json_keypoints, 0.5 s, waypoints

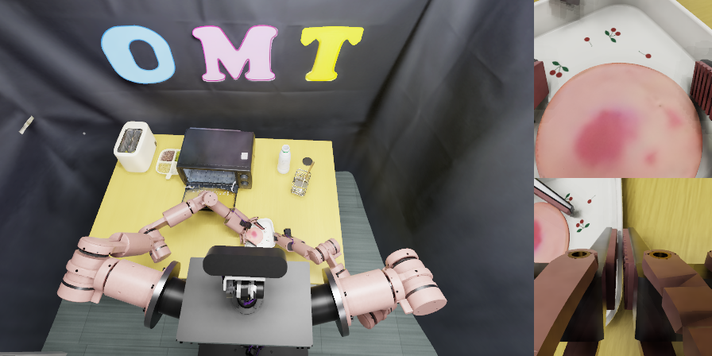R 303 -83 32, 50 41 -76, 18 -91 -37, 4. L 293 -10 13, -29 -72 -63, -93 37 0, 81. Camera -145 -34 1276, 52 0 -85, 3 -100 2
{"right": {"points": [242.5, -131.9, 123.6, 300.4, -72.2, 36.2, 304.7, -93.8, 27.6]}, "left": {"points": [328.3, 77.0, 88.2, 246.5, 9.3, 12.8, 340.3, -28.4, 12.7]}}

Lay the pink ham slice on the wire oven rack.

{"right": {"points": [242.6, -132.0, 123.6, 300.9, -74.1, 35.6, 304.6, -92.3, 28.3]}, "left": {"points": [329.1, 78.8, 87.1, 252.9, 8.6, 11.9, 335.8, -24.6, 11.8]}}
